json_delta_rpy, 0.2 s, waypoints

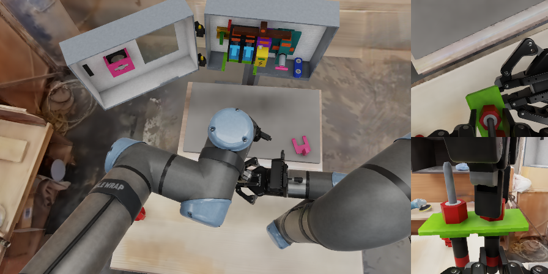R 429 55 945, 9 97 -24, 100 -9 1, 16. L 430 61 1014, 0 0 -100, -45 -89 0, 32. Camera 247 80 1769, 35 5 -94, 5 -100 -3

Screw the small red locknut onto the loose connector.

{"right": {"position": {"x": -0.4, "y": 0.7, "z": -0.3}, "rotation": {"roll": 0.0, "pitch": 0.0, "yaw": 0.1}, "grip": 0.00}, "left": {"position": {"x": 0.0, "y": -0.1, "z": -1.3}, "rotation": {"roll": 0.0, "pitch": 0.0, "yaw": 31.6}}}
